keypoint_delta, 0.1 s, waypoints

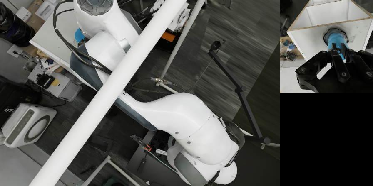R -168 624 312, -24 94 23, -67 1 -74, 17. Camera 1224, 0 99 17, 100 0 0

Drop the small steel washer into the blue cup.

R474482519490504479514503504
